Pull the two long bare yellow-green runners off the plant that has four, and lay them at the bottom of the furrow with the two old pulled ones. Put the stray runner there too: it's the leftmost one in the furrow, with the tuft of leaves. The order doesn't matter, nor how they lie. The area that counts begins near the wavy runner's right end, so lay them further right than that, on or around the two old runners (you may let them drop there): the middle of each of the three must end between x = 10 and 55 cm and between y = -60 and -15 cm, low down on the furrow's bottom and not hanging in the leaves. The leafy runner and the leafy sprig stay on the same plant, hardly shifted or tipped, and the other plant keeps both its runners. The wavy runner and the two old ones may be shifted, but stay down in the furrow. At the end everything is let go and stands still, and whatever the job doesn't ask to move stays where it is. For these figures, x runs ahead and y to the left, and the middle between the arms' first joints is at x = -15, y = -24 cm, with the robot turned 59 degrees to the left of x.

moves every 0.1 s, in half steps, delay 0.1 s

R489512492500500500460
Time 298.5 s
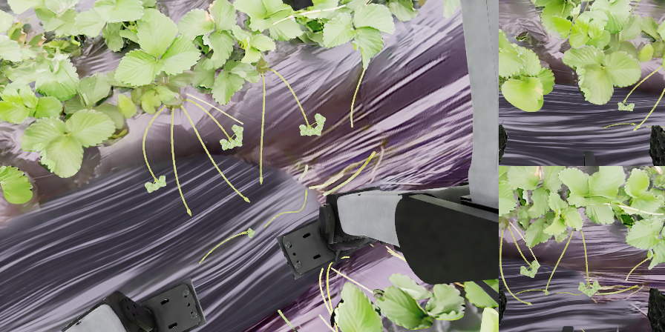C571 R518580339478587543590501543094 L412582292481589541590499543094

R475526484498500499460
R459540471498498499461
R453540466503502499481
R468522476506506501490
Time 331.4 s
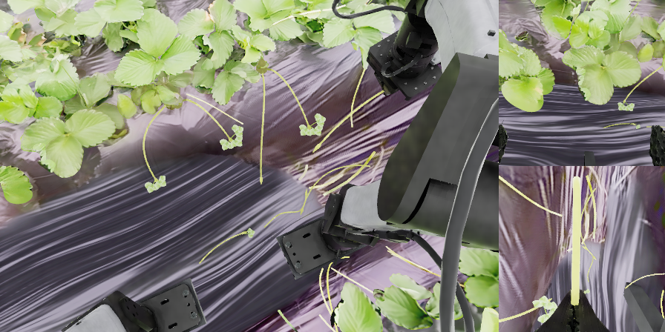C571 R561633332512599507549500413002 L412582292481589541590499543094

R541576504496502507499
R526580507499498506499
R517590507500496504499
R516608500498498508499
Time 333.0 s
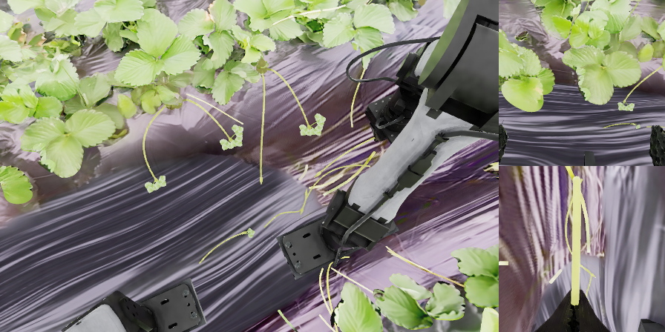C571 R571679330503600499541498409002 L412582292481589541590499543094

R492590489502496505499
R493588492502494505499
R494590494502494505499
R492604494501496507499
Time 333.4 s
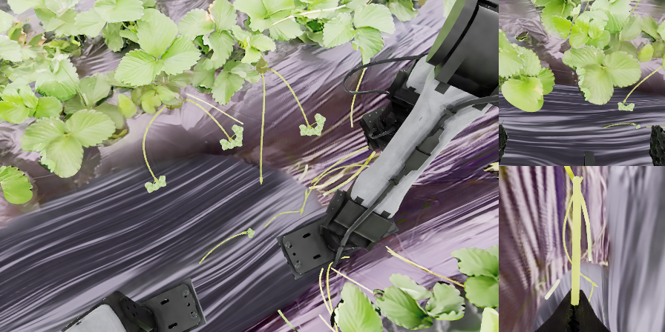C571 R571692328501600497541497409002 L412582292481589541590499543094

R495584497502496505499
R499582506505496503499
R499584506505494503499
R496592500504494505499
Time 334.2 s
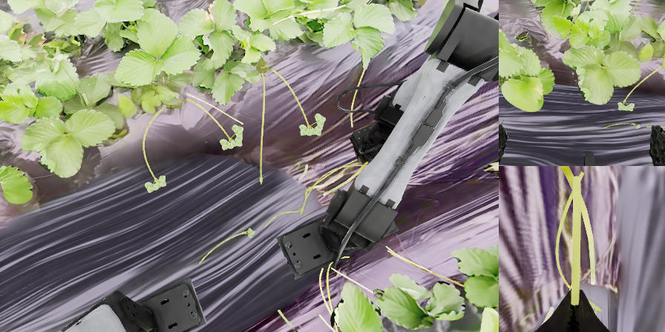C571 R571712329498600497541498409002 L412582292481589541590499543094

R486554483499496506499
R484546483499494506499
R484540483499494506499
R484538483499494506499
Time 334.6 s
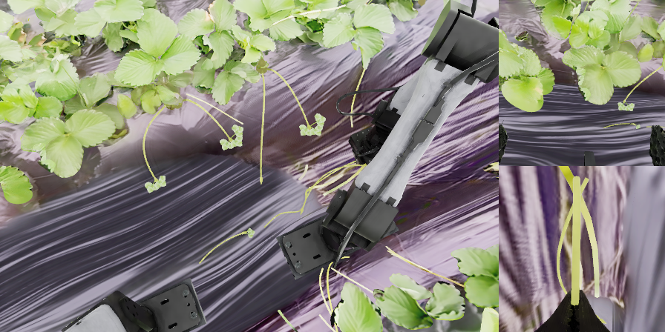C571 R572717330497600498541499409002 L412582292481589541590499543094

R484538480499496506499
R482538479497496505499
R481538476497496505499
R482534479497496505499
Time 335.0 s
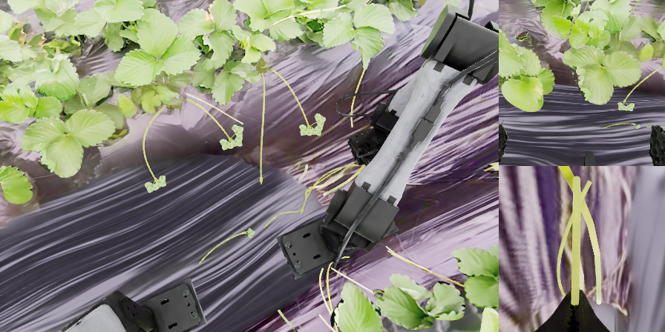C571 R572720330497600498541499409002 L412582292481589541590499543094

R482528479497496505499
R482522479497496505499
R481520476497496505499
R479520475497496505499
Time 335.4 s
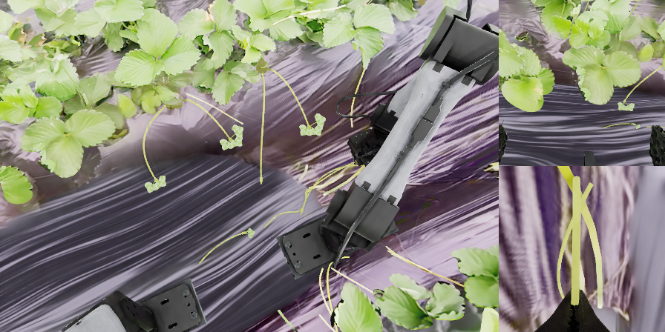C571 R572721331497600498541499409002 L412582292481589541590499543094

R479520475497496505499
R481518476497496505499
R485510481498496504499
R492504489
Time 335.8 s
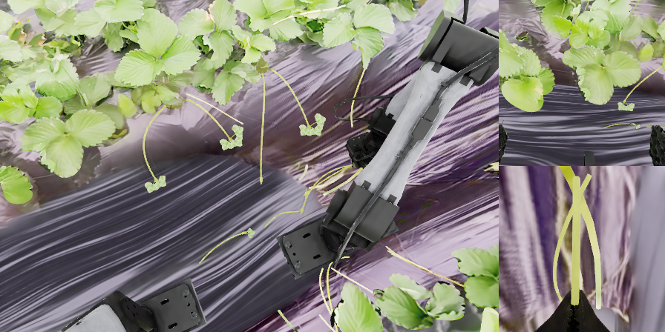C571 R571724329496600498542500409002 L412582292481589541590499543094

R495502493
R497500496
hold
hold
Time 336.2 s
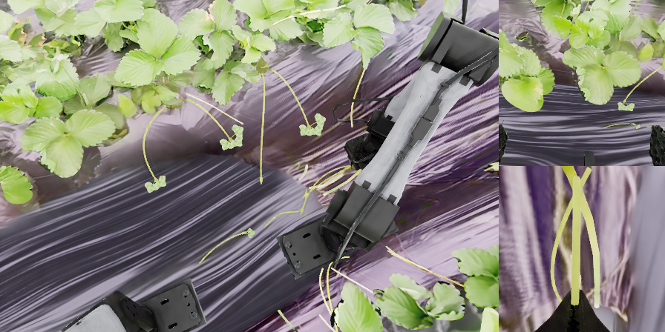C571 R570724328496600498543500410002 L412582292481589541590499543094

hold
R499500497499500502523
R498500499499500502523
R498500499500500500515
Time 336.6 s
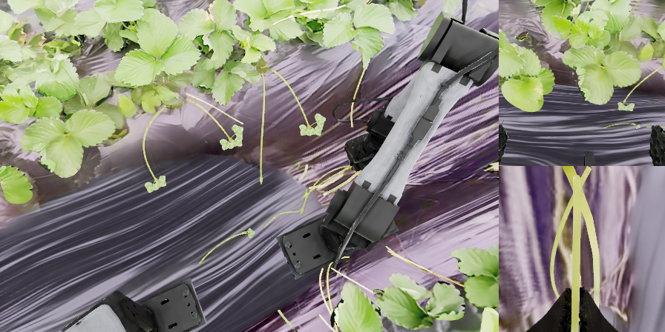C571 R570724328495600498543500410023 L412582292481589541590499543094

R499500497
hold
hold
R502466501501496498500
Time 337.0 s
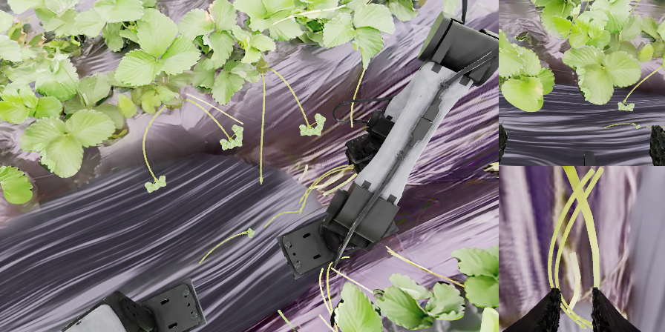C571 R570724328495600498543500410023 L412582292481589541590499543094

R502430501502490496500
R504386505504482493500
R515354524508478489500
R514342528509472487500
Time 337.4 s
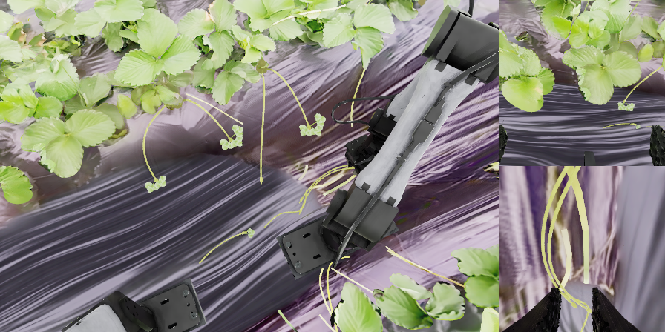C571 R569711326495600498548501412023 L412582292481589541590499543094

R508344518507470488500
R497348501499466488500
R491350491497464489500
R489350487494462490500
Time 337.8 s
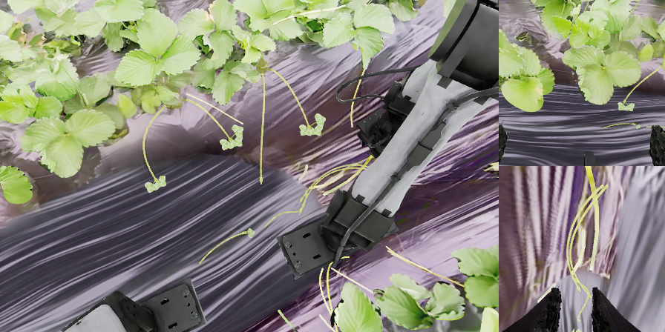C571 R570690331501600506558505419023 L412582292481589541590499543094

R488348484494460490500
R484348483494456490500
R484348487497452489500
R478350495499448488500
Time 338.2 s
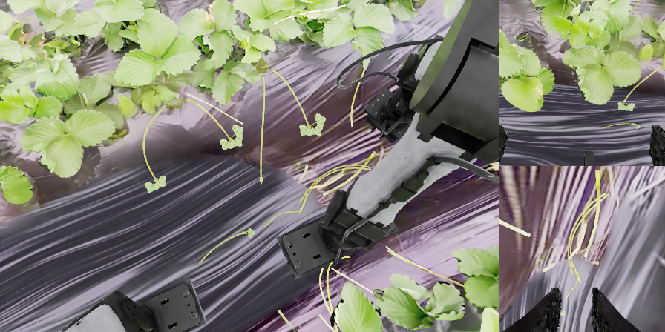C571 R568667331503599509572504431023 L412582292481589541590499543094

R468354496501446489500
R451372494500444491500
R440386493500444491500
R430408492499446493500
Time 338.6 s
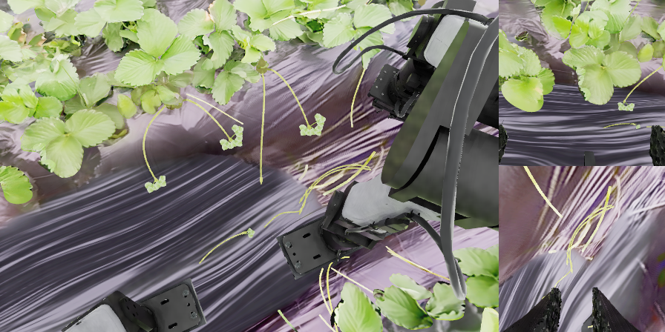C571 R563647332504599514588503453023 L412582292481589541590499543094

R424422493501448494500
R443440497503462495500
R441448500506464494500
R435452504509464496500
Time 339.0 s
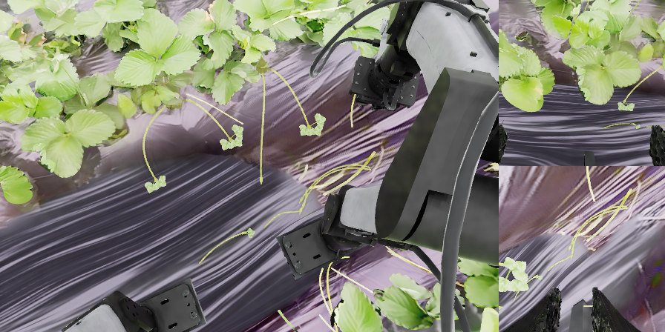C571 R550639331501599513598502478023 L412582292481589541590499543094

R437454507512466495500
R434458510512466495500
R429464510511468497500
R427466509511468497500
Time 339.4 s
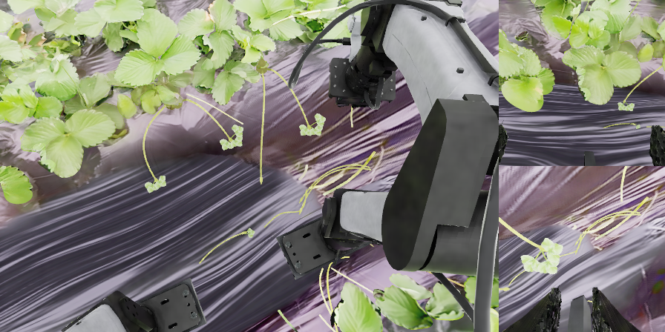C571 R540637330498599513600502496023 L412582292481589541590499543094

R425466505513468498500
R424466502514470499500
R431466502514474499500
R432468495513474500500
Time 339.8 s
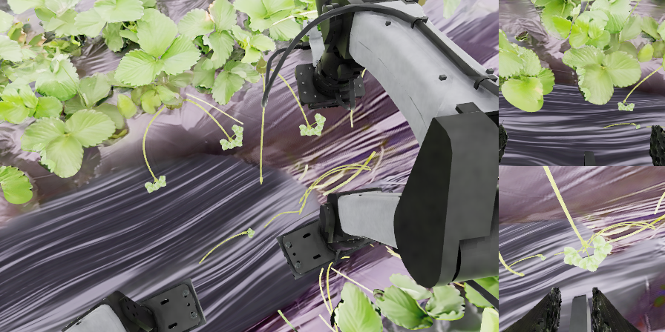C571 R525637328495599513598502521023 L412582292481589541590499543094

R430470487513472500500
R436470488513474500500
R436470479512474502500
R437474473511474501500
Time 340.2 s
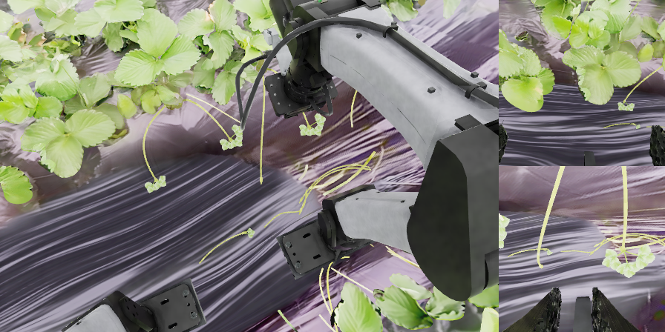C571 R514636325492599513592503538023 L412582292481589541590499543094

R443474472511474501500
R443476463509474500500
R447478456509474500500
R449478455509474500500
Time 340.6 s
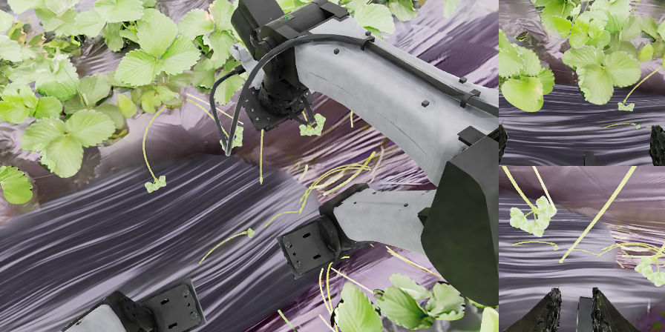C571 R504636319490599511585503553023 L412582292481589541590499543094

R452478449509476500500
R458480443509476500500
R457482441508476502500
R461492438506476501500
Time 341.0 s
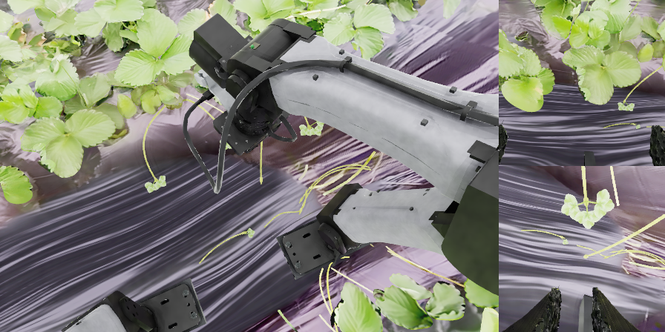C571 R493635307487599509571503570023 L412582292481589541590499543094

R463502437504474500500
R468506445506476501500
R467522451506476501500
R464536458506474501500
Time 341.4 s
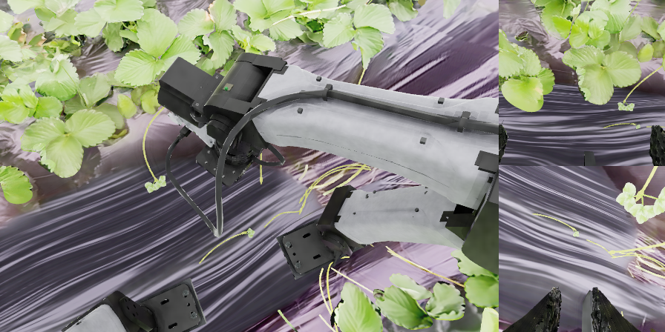C571 R489637295488599505558503582023 L412582292481589541590499543094

R463540464508476502500
R461548472507476504500
R458554477507474508500
R458562477507472508500
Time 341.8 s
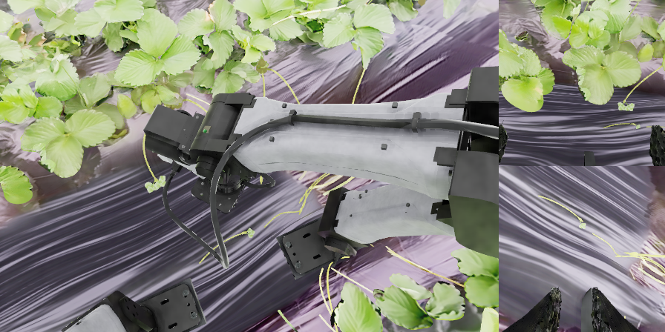C571 R487646288492600502546502589023 L412582292481589541590499543094

R461538488508478511500
R458540489507478513500
R457548491507476513500
R462570482505470507500
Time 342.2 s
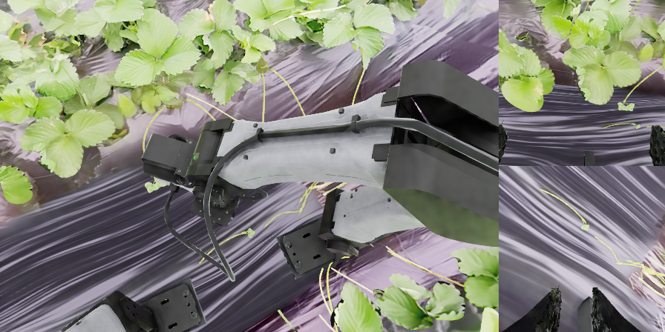C571 R484657285493600501534501594023 L412582292481589541590499543094

R465552488504476509500
R461550493505476512500
R456554492504476514500
R462572486503472511500
